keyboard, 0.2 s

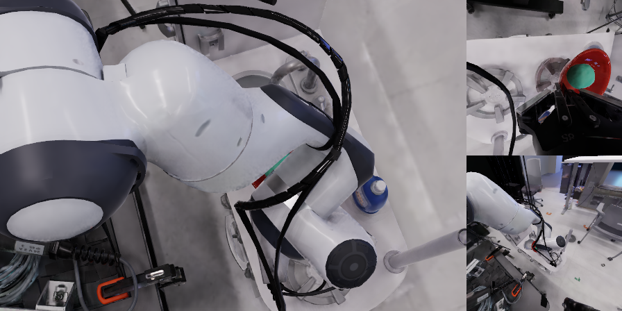R 115 1040 192, -10 91 41, -20 -42 89, 7. Camera 1130, 0 97 25, 100 0 0

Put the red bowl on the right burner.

> r1 x7
